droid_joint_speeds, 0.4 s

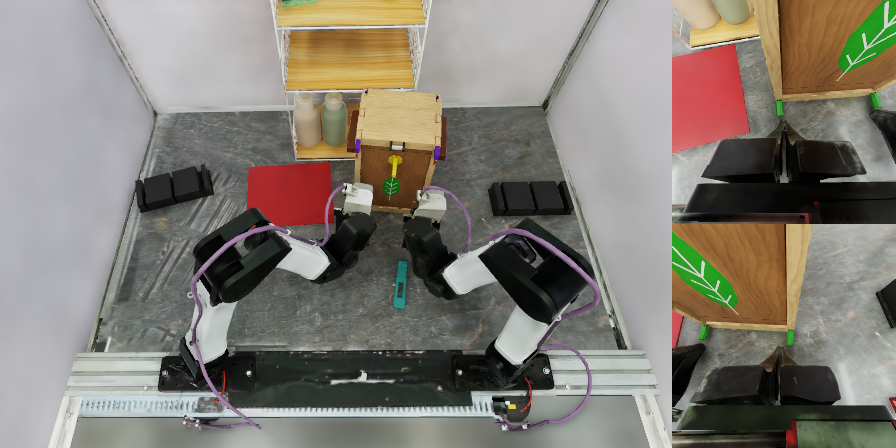R joints 37 98 25 45 36 18, 344 -151 31, 93 -2 -37, -4 -100 -4, 0. L joints -53 116 52 34 -38 -18, 359 -12 21, 90 -18 -40, -20 -98 -1, 0. Camera -189 12 955, 50 2 -87, 0 -100 -3

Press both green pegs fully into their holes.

[0.00, 0.03, -0.01, 0.07, 0.00, -0.02, 1.00, 0.00, 0.00, 0.00, 0.01, 0.00, 0.00, 1.00]
